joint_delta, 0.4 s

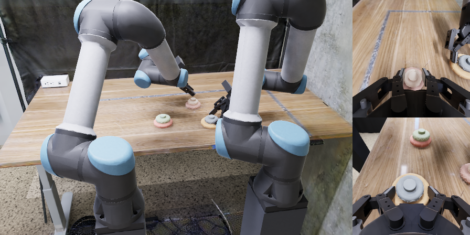R joints -207 -70 130 -125 -51 -126, 449 -156 27, 1 71 -71, 100 0 1, 72. L joints -206 -50 97 -160 -129 55, 624 -85 86, -1 -70 -71, -100 0 1, 37. Camera -651 167 713, 85 -12 -51, -15 -99 -1

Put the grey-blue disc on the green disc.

R500500501501498500499 L502494499505499502499
